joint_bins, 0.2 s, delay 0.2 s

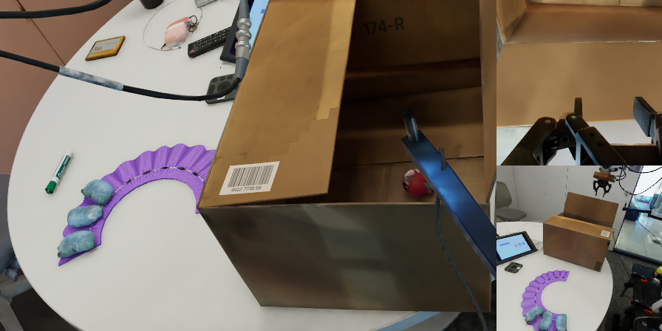R joints -3 28 -35 -75 3 112 51, 624 -405 461, 7 -31 -95, 99 10 4, 55. Camera -4 -561 871, 56 48 -67, 31 -88 -36

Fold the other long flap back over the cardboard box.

113 144 131 153 136 120 121 158
